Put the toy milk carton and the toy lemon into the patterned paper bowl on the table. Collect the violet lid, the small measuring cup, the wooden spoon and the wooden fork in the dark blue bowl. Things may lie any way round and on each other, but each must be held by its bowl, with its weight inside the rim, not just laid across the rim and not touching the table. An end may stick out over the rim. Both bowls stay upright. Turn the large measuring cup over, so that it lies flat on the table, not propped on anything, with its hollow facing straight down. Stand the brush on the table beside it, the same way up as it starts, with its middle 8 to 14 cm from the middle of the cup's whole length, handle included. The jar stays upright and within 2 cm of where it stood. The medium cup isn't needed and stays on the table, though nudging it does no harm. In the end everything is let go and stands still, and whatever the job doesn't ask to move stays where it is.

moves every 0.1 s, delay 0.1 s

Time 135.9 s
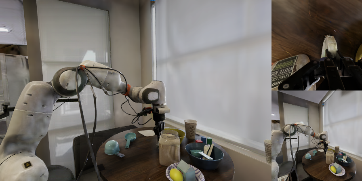C504 R533590446501600501552499586014e430501385

R495489500
R497492500
R498496499
hold
R500502499
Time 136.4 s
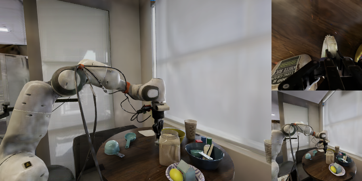C504 R531587446500600500551500586014e429501385

R501502499
R501502499
R501502499
R501502499
R501502499
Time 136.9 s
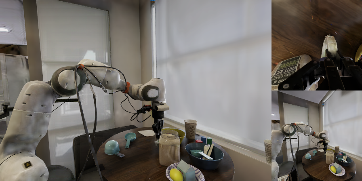C504 R531587446500600500552500585014e429501385

R501502499
R501502499
R501502499
R501502499
R502502499
R502501500
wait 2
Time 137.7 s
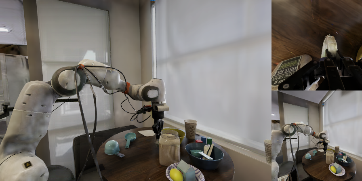C504 R531588446500600499552501585014e429501384

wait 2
R495495504502499500490
R488490508504497500490
R477490509509492501490
R466491508513487502490
R456494504514481502490
R448495500512478501490
R445496497506477500490
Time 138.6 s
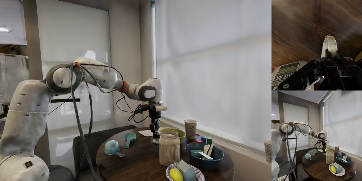C504 R525587448499600505542496590014e426498381

R443496496500476499490
R445498493495479497490
R447499492493482497490
R447501491496488498490
R448502489499493499490
